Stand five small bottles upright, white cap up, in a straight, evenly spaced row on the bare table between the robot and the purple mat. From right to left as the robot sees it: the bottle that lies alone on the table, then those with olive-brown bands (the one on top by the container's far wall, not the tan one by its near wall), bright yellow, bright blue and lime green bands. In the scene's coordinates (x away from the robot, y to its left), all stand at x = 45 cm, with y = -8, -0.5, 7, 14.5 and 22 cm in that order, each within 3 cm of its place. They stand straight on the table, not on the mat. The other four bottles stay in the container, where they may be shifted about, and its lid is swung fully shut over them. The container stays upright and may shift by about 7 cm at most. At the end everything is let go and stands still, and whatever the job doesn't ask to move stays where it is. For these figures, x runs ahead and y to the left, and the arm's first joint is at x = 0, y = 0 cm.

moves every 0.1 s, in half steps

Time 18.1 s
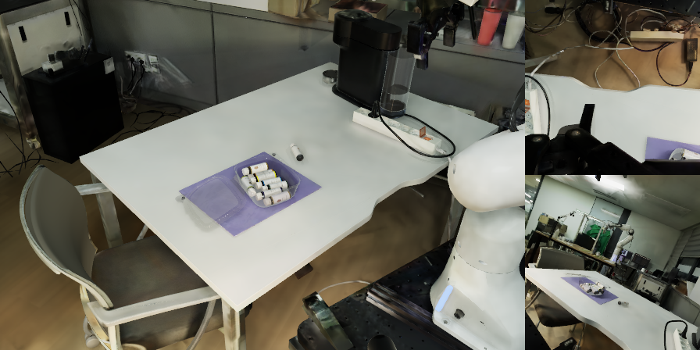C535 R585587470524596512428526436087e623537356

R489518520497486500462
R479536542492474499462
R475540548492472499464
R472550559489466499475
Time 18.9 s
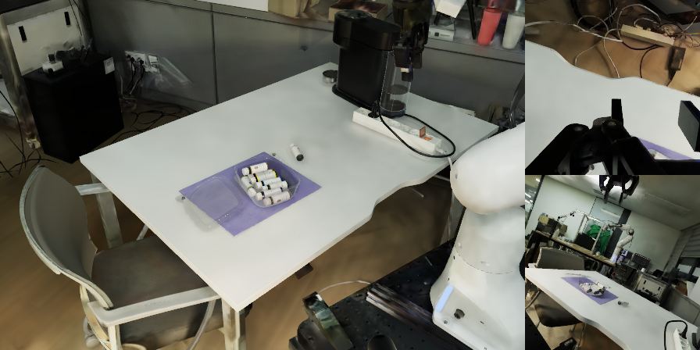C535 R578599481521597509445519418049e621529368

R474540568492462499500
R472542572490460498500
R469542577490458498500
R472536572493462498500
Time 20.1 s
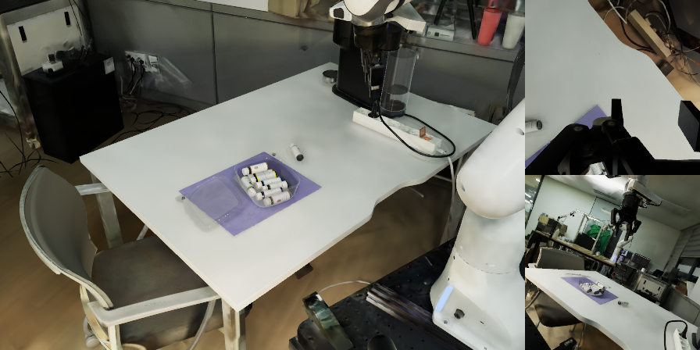C535 R565622507517598506502506400049e606520401

R462542570491464505500
R459546572491462505500
R458548576491460505500
R461542571491464505500
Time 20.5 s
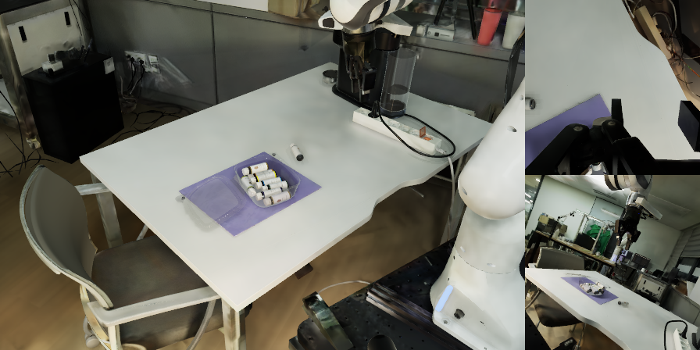C535 R561629515515599504521501402049e599520411

R459546575491462505500
R456550578491460505500
R461546571493462504500
R459550575493462504500
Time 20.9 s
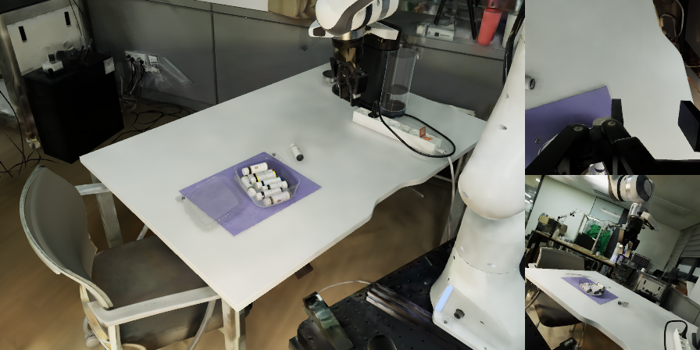C535 R557635522513599503537498407049e591522420

R458552579494458505500
R462546572494464505500
R463548577494462505500
R464552581492460507500
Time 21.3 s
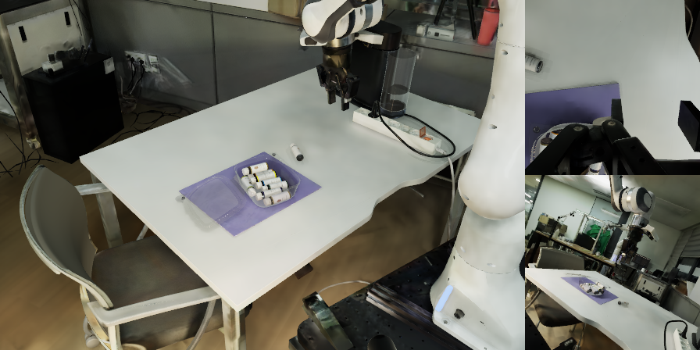C535 R552644531512599501556494417049e582527430

R465546575494464508500
R462552578494462508500
R459554581494458508500
R459548572495462507500
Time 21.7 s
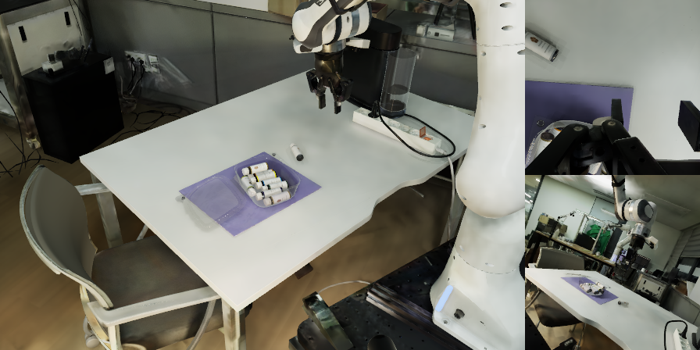C535 R548650539510599499569492428049e577532438

R458552576495462507500
R456556578495460510500
R459550572495464510500
R459554575495462510500
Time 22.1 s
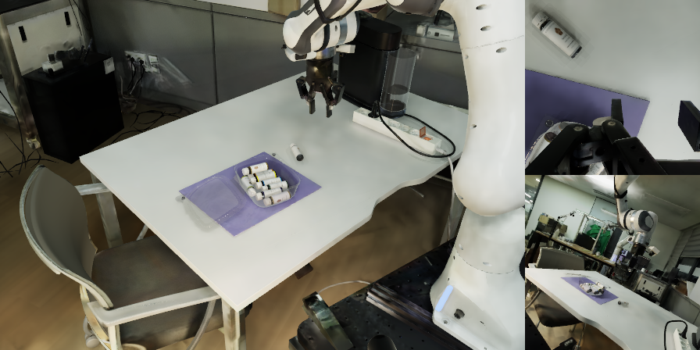C535 R544659549509600498583492445049e572541449

R459556578495458510500
R460550569495462510500
R458554571494462511500
R457558572492460509500
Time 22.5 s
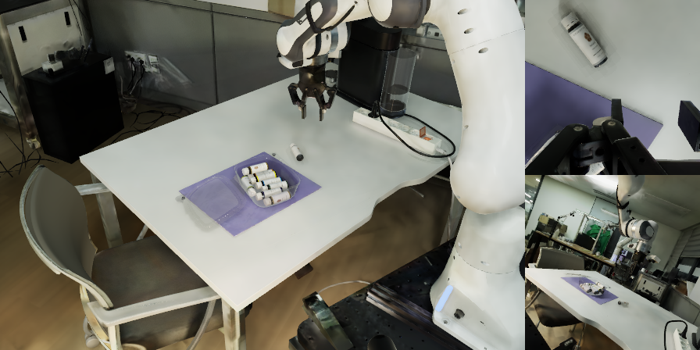C535 R539667557507600498592493462049e570550457

R461550565492464509500
R460556567491462511500
R458558568491460511500
R462552562491464511500
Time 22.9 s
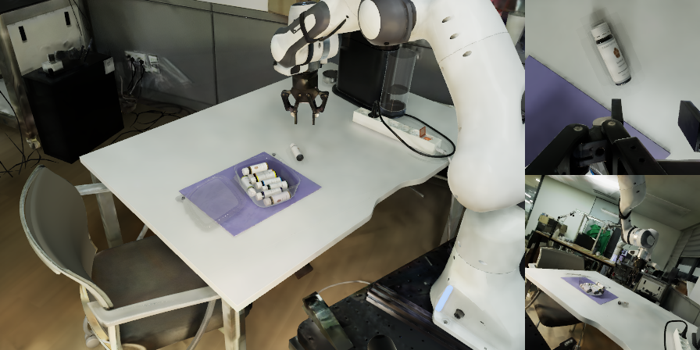C535 R535675565505600496598495480049e569561465

R465554560492464509500
R468550554492466509500e519602555
R469546550494470508500e523598551
R477538547495474507500
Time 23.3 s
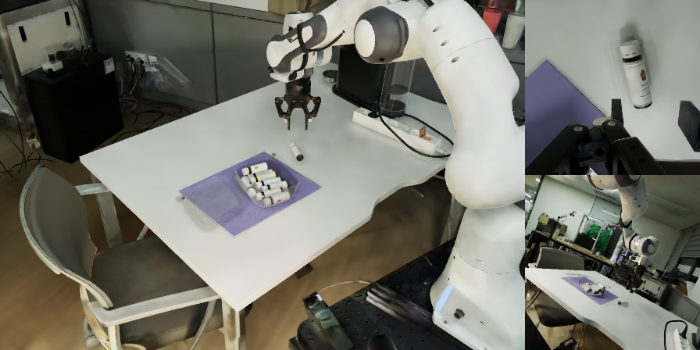C535 R531683571502600494600497496049e570573472

R489526539497482505500
R492522531498484504500
R493518522498486504500
R493516517498488501500e521544519
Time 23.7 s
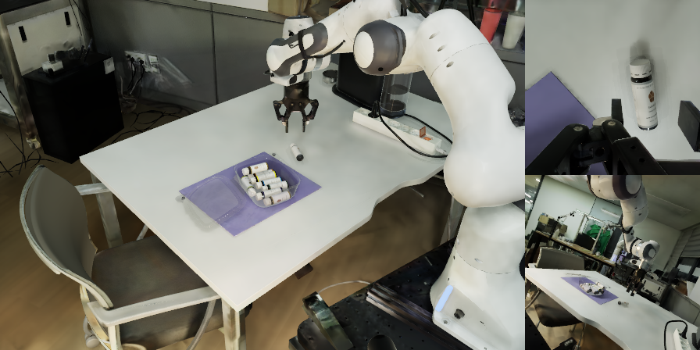C535 R530687575501600494600500502049e571580475

R495516512498490501500e524540519
R499514511497492503500
R502514511497496503500
R502514511498496501500
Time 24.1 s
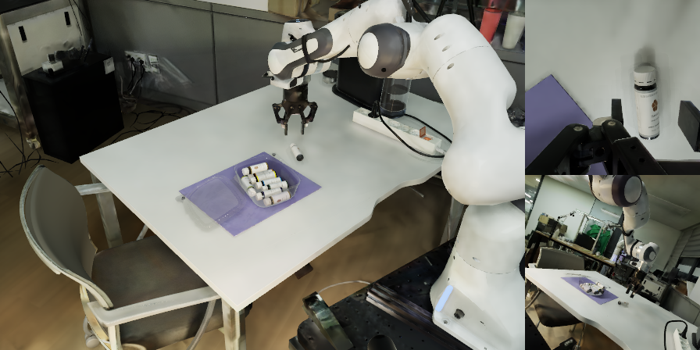C535 R529690576500600494600500507049e574584477

R499508508
R497504505e509524508
R498498504e511518506
R501496504
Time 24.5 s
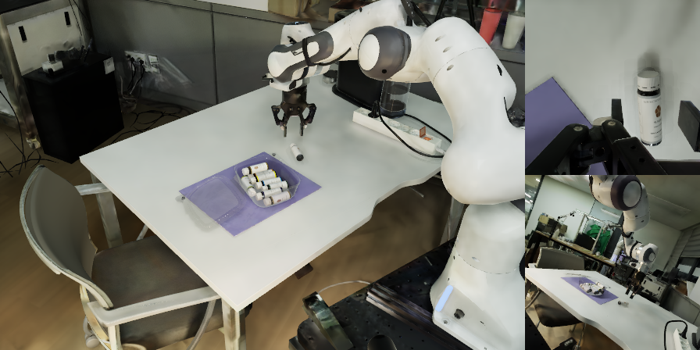C535 R528692576500600494600500509049e575586477

R504496505
R504496502
R501496502
hold
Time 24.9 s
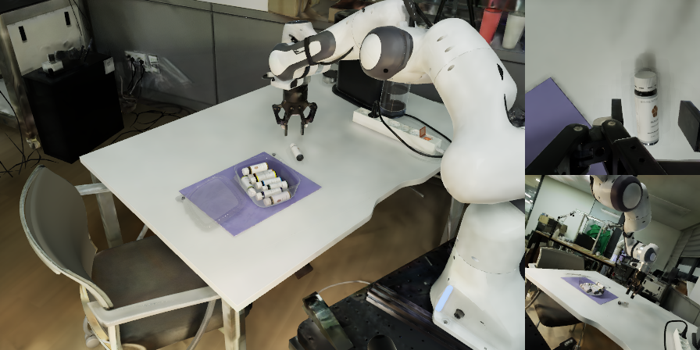C535 R529691577500600493600501509049e576587478

hold
hold
hold
hold
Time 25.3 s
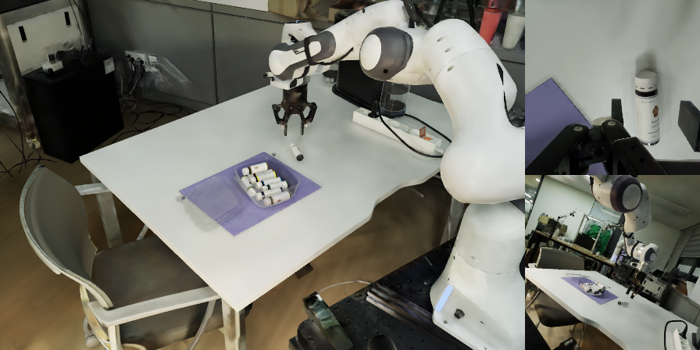C535 R529691577500600493600501509049e576588478

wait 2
R503514500
R504528499497500500500
R506542500
R507550502
R504538505
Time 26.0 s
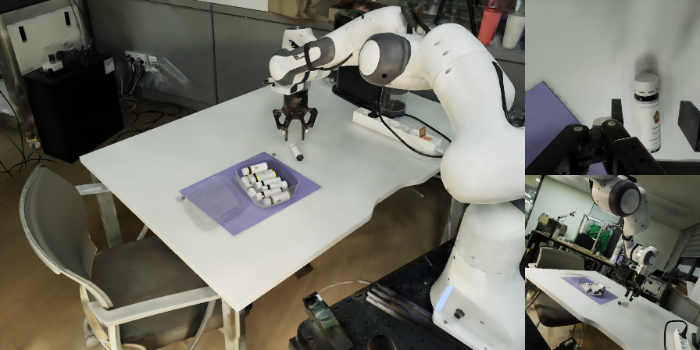C535 R530696576500600491600500508049e576591478

R502534506e509544508
R501528507500498500500e511542506
R500524506
R500524506
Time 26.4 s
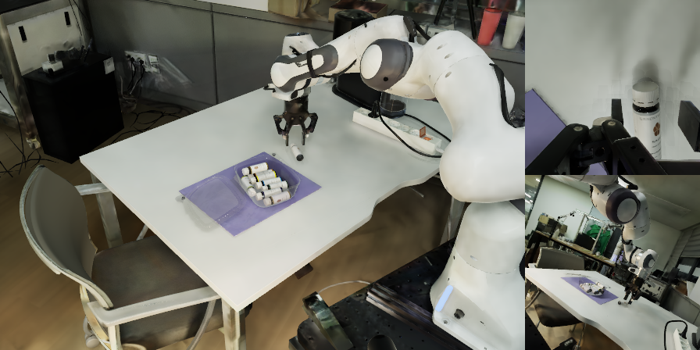C535 R531701576501600491600500509049e577596479

R498524504
R494520502
R493518501
R493518501
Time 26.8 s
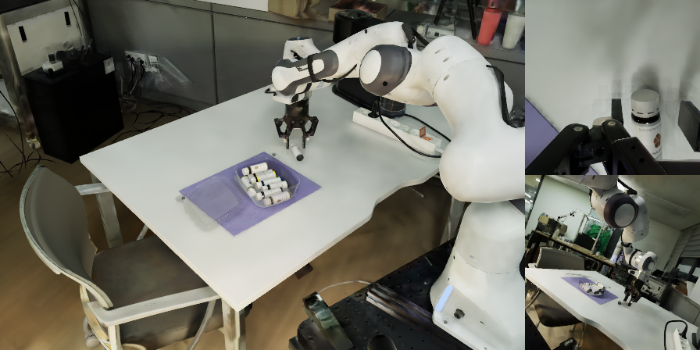C535 R531704577500600491600500508049e577599479

R493514501e504526502
R493510501e506522500
R493506501
R496504501
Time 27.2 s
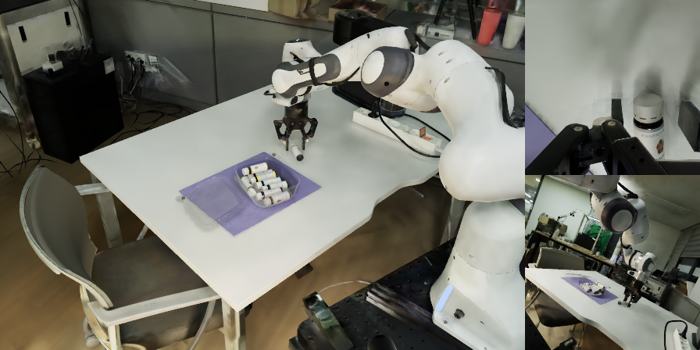C535 R531705577501600491600500508049e578601480

R497502500
R493502498
R495500497
R496500498
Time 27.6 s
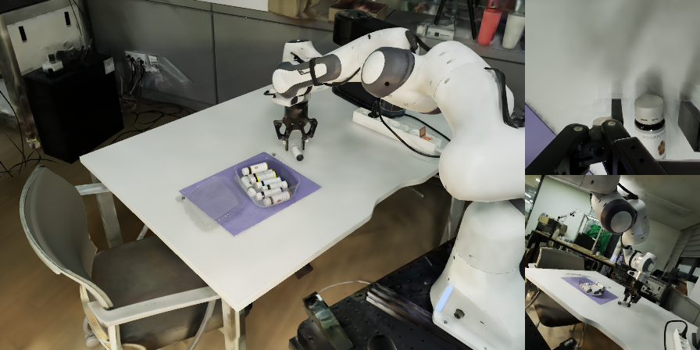C535 R530705577500600491600501508049e578602480

hold
hold
hold
R499500498500500500460
R500500500500500500460
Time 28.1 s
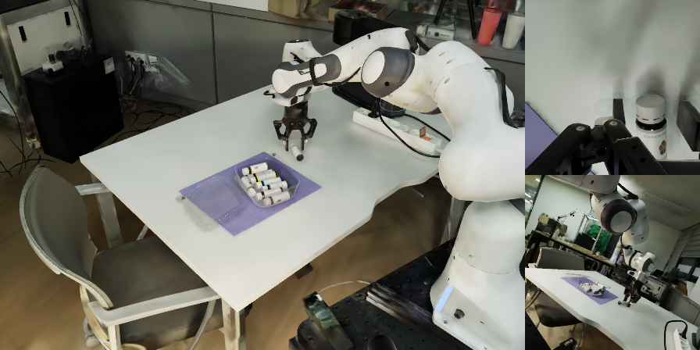C535 R530705577500600491600501508042e578602480

R500500500500500500460
R500500500500500500463
R500500500500500500473
R500500500500500500476
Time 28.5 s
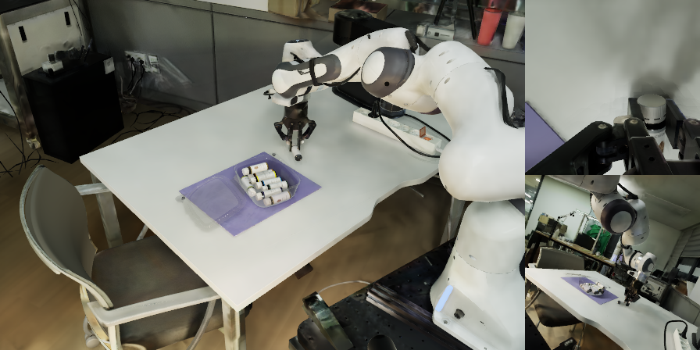C535 R530705577500600491600501508023e578602480

R500500500500500500477
R500500500500500500477
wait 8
R500484500
R500468500
R508448485509508489490
R516430470519516479490
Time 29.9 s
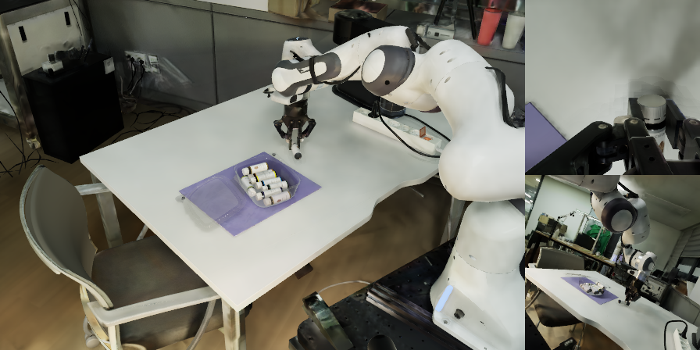C535 R530703577501600493600499506023e578599479

R528426447529522469490
R539428423534526466490
R552436402535526464490
R565450380535528464490
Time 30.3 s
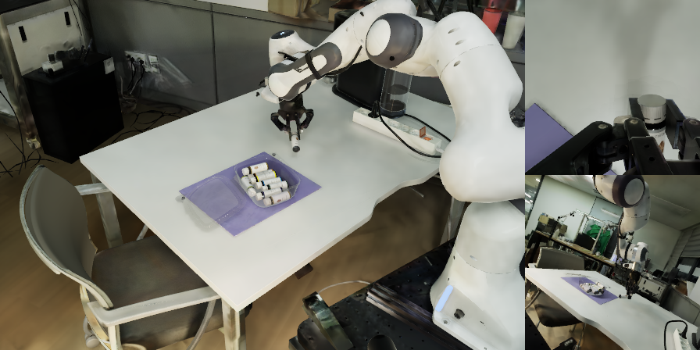C535 R530694576514599507599486494023e577582477

R569462369536526466490
R569462372538526470490e486350422
R564458378540526473490e482366418
R561454384543524476490
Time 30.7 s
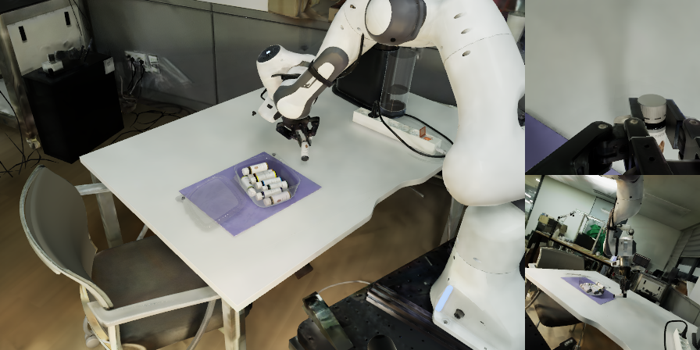C535 R538691560536590523592470473023e572563468

R556454388545522479490
R551458387547520481490
R548460387547518483490
R549462389547518483490
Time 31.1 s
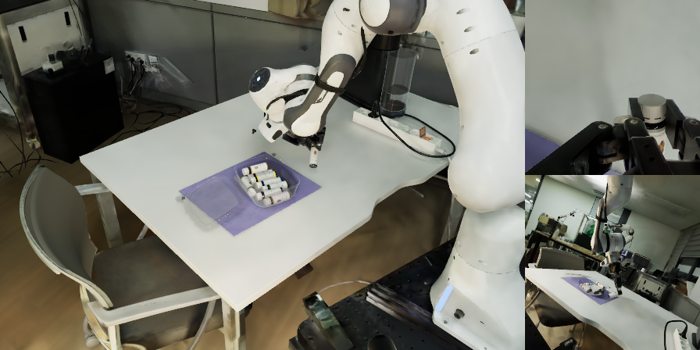C535 R543687550549579537585468458023e567554459

R553464390548518482490
R553464393548518482490
R551466394548516482490
R548468397549514484490
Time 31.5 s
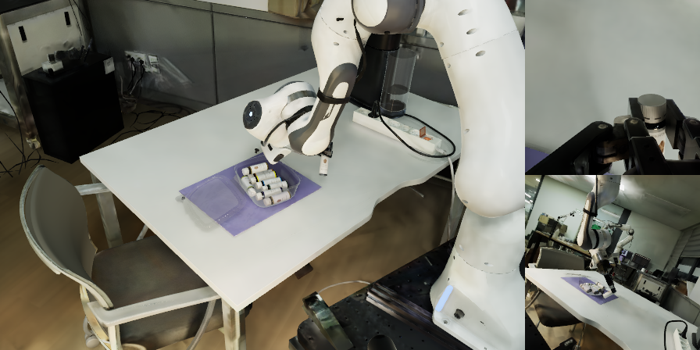C535 R550684535563561549575472440023e560550450

R548472400552510484490
R548476403552508484490
R547482404553506485490
R546488407552506487490
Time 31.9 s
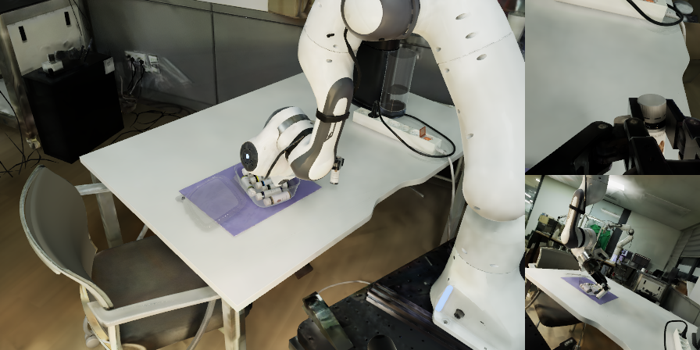C535 R556681521571540558568483429023e553550444

R541504416550504488490
R538516430546500489490
R532522446539500490490
R525530465528498492490
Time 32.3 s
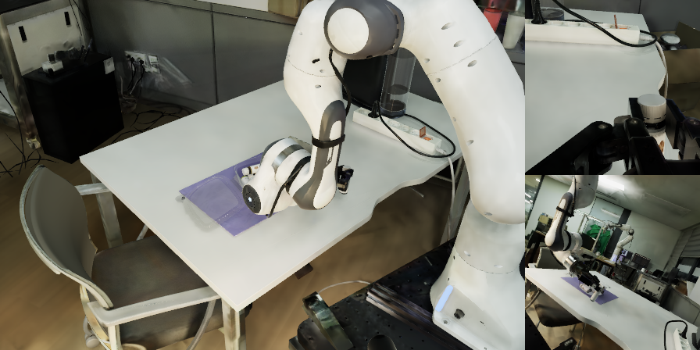C535 R560682512574523563566494425023e545555441

R517532480517498496490
R509532492510498499490
R504528499507500499490
R503522500
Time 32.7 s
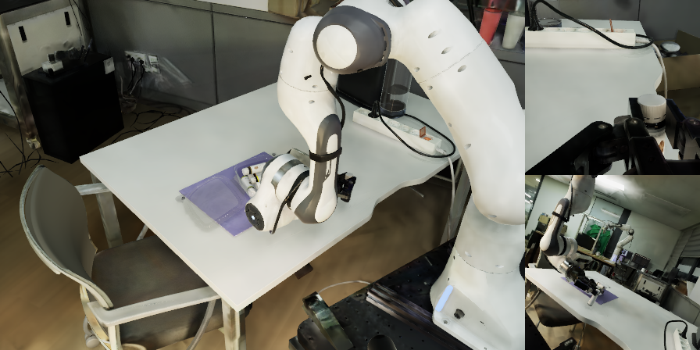C535 R562686510575517564566498425023e541561442

R502522499
R502522496
R503524495
R503520495
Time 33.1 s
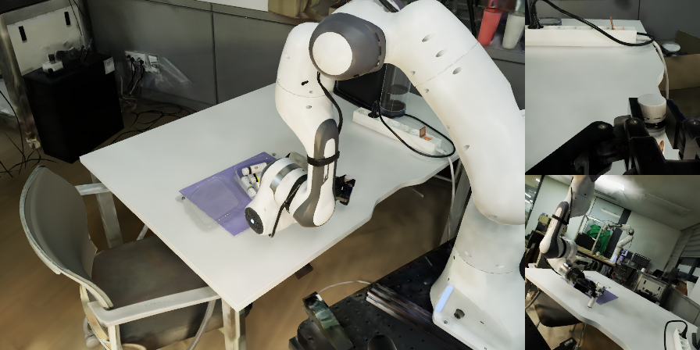C535 R562689510575516564565499424023e540564443

R502516493
R502510493
R503506492
R503504492
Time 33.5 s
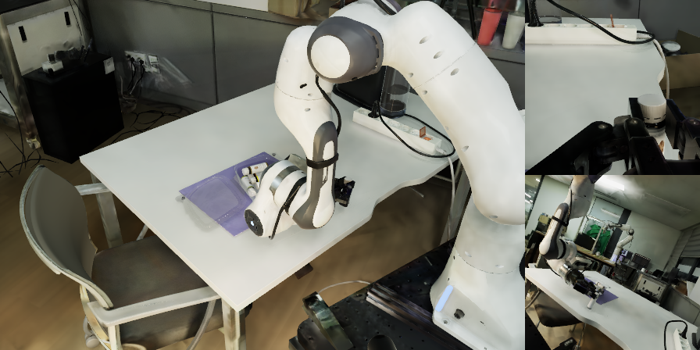C535 R562690510575515564565499424023e539565443

R505504493
R505502493
R505502493
R503500495
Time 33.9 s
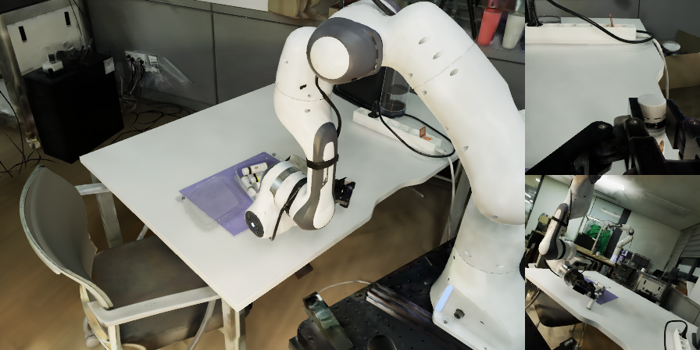C535 R562691510575515564565499424023e539565443

R502500496
hold
hold
hold
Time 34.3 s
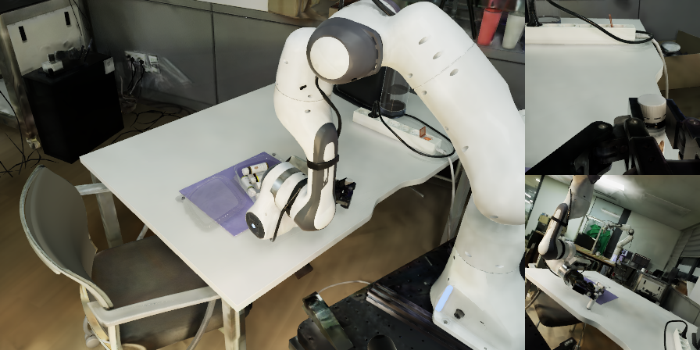C535 R562691509575515565566499424023e539566443

hold
hold
hold
hold
R500498500498500501517
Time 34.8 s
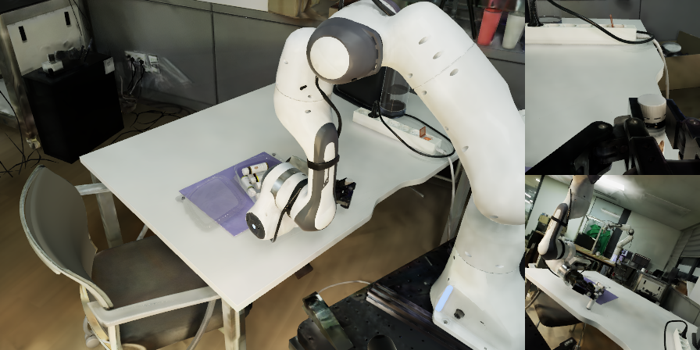C535 R562691509574515565566499425023e539566443

R500498500498500501517
R500498500498500501517
R500498500498500501510
hold
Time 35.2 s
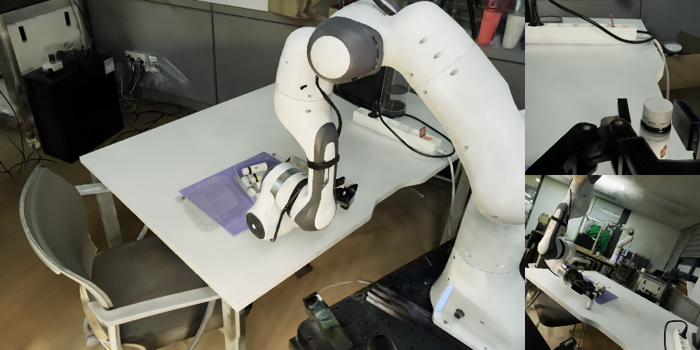C535 R562691509574515565566499425040e539565443

hold
hold
hold
hold
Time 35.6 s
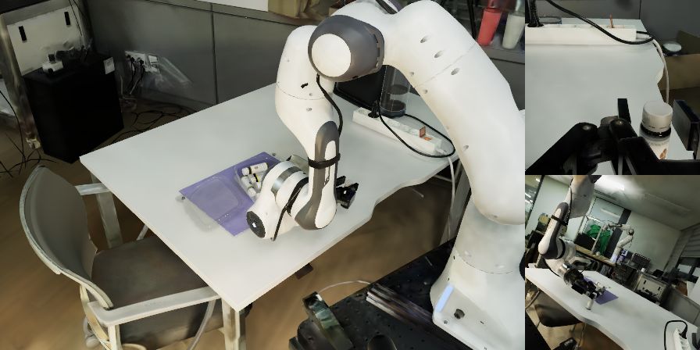C535 R562690509574515565566499425040e540565443

R500504500
R500504500
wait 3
R485492489
R471480475
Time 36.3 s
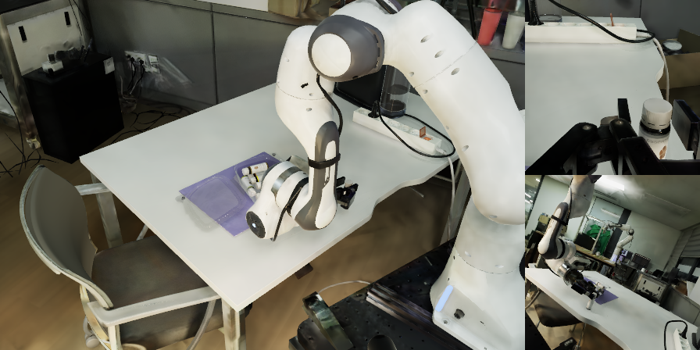C535 R562690509574516565566499425040e540564443

R461472470509502511500
R460464466517506520500
R467462471528510529500
R472464474533514535500
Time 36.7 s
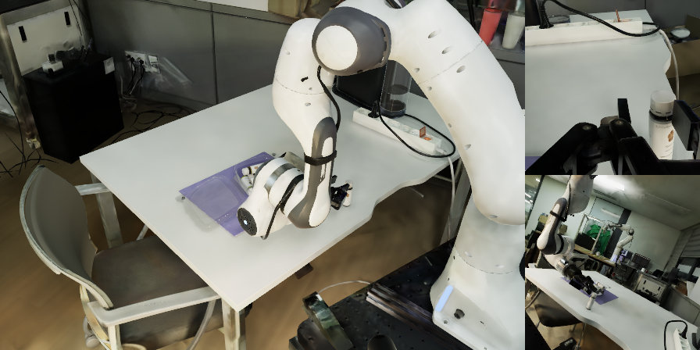C535 R555688507572520567566512426040e540561440

R476468481534516539500
R476474484534518539500
R475478487534518542500
R475482490534520542500
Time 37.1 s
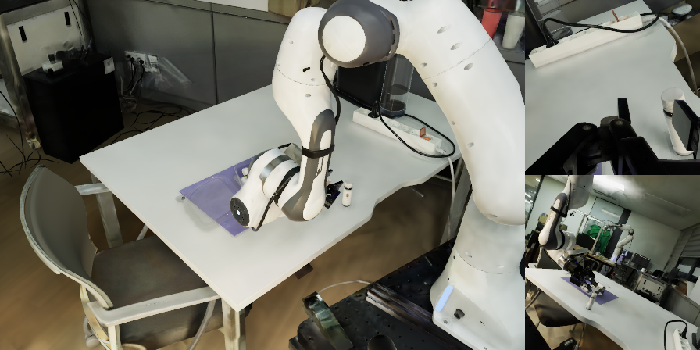C535 R550684507571523566556537426040e542557439

R474484491534520545500
R472486492534520545500
R470486496532522543500
R470486499532522543500
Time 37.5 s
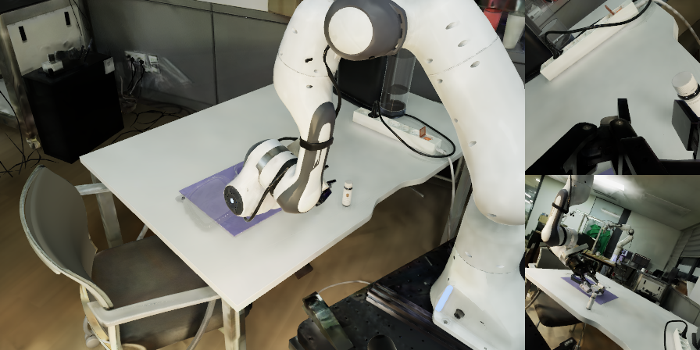C535 R546681508570528565541559431040e544554437

R470488502532524543500
R469490503532524543500
R470492505532526543500
R470492508532526543500
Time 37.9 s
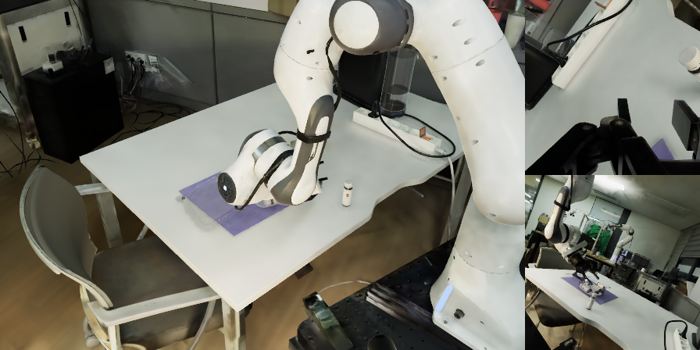C535 R541679509569533564520577439040e545551436

R471494509531526542500
R471494509531526542500
R471494509531528542500
R469496511530528543500
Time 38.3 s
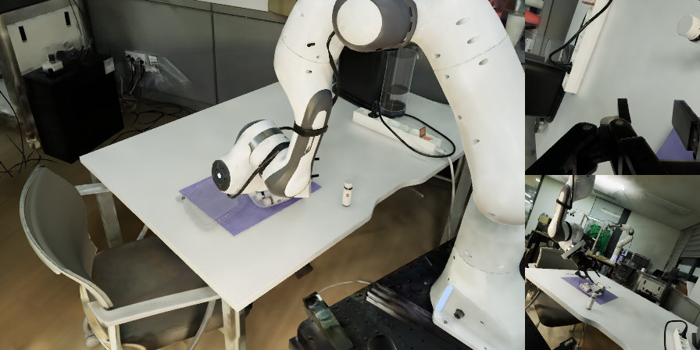C535 R537677512568538563497587451040e546550436

R469496511530530543500
R469496511530530543500
R471498512528532542500
R469498513528532542500
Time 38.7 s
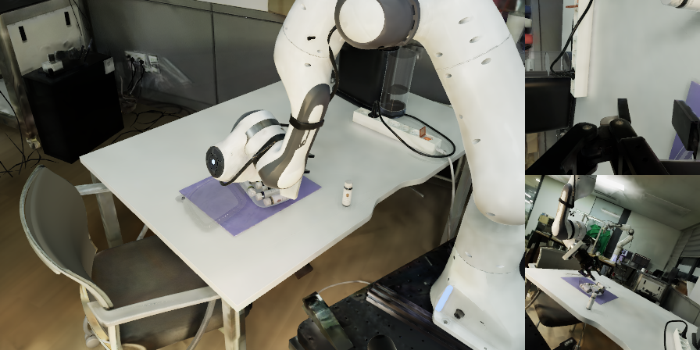C535 R532676515566543561473590467040e547549436

R469500513528532542500
R469502513528532542500
R469502513527532540500
R469504513527534540500
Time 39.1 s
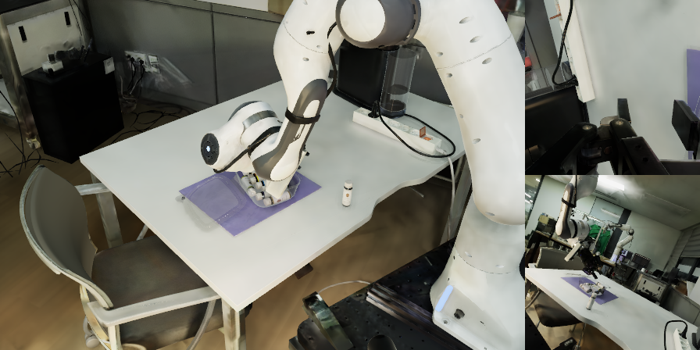C535 R529675517565547560453587482040e548548436

R469504513527534540500
R469504513526534539500
R469506516526534539500
R469508516526536539500
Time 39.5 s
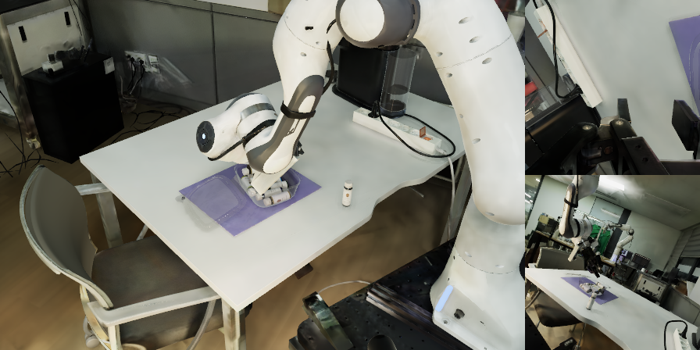C535 R524673521563552558434575504040e548548436

R469510516526536539500
R469512516526538539500
R466516516523538538500
R466518516523538538500
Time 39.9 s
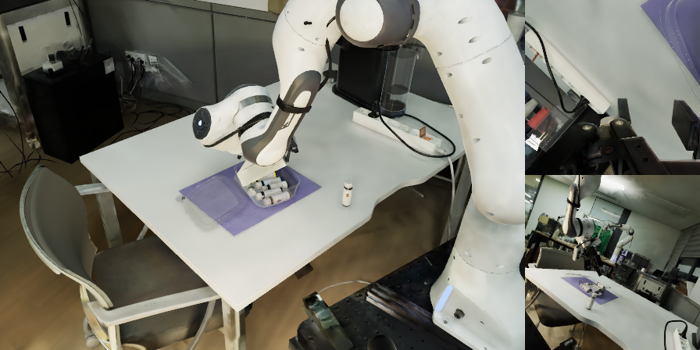C535 R521672523561556556424560523040e548548437

R466522519523538536500
R467524520523538536500
R466530522523540536500
R465532520523540536500
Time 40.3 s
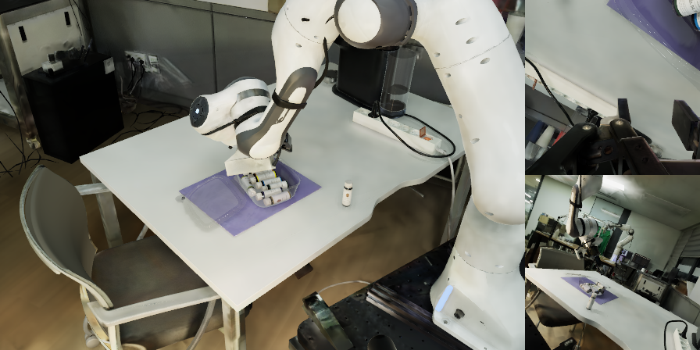C535 R517672527558561553419538545040e548549438

R466534522522540534500
R465536520522540534500
R466538522520540535500
R466538522520542535500
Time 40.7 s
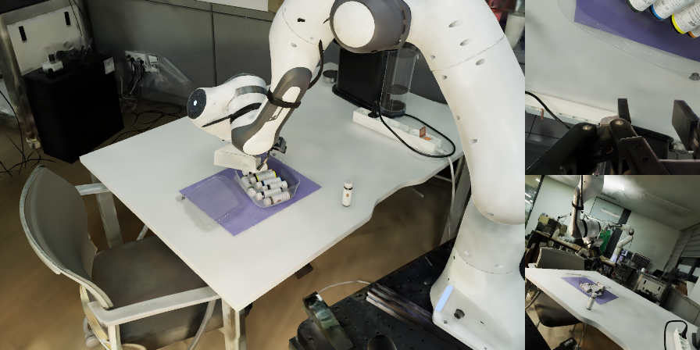C535 R513674530556566551423517562040e547551440

R467540520520542535500
R469542522520542533500
R469546519520544533500
R470550518520544533500
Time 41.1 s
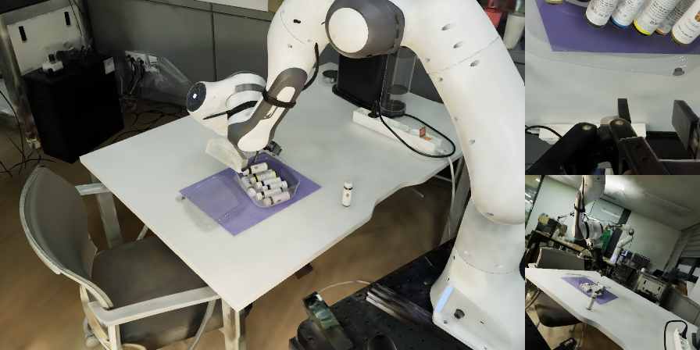C535 R511676533553570548436496577040e546554441

R472552516518542532500
R476552515516540528500
R481546511513532524500
R481542509509526516500
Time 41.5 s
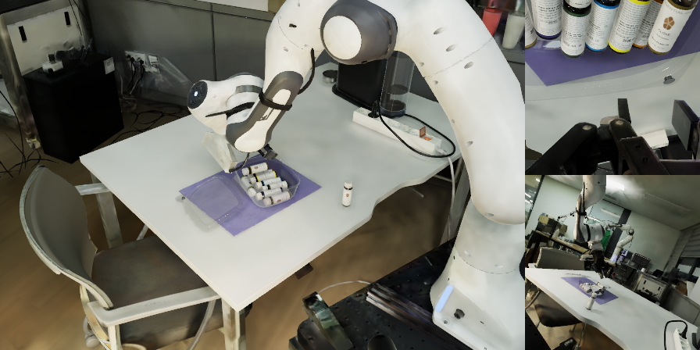C535 R509680536551573546451481585040e545557443

R481542506505520512500
R483542504504516510500
R483542504502516509500
R485542505502514509500
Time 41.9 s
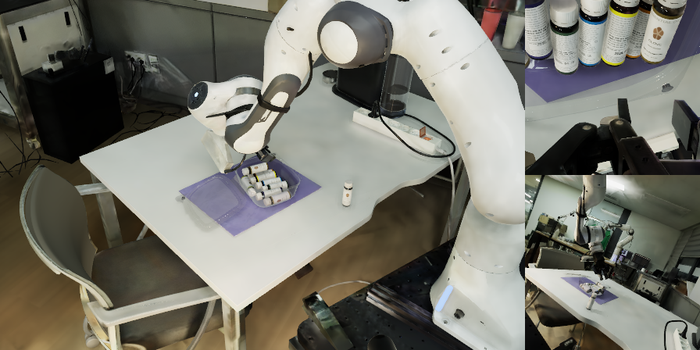C535 R508682537550574545458476587040e544559444

R487536503501512504500e475534498
R487530501500508503500e475530495
R487526498
R485522495
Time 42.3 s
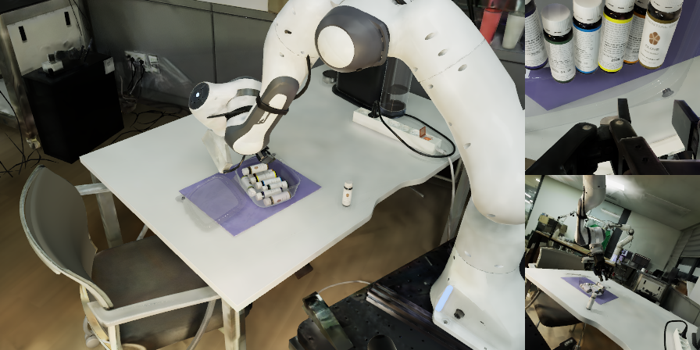C535 R508684538550575544460475588040e543560444

R485522495
R485520495
R489520496
R493514498
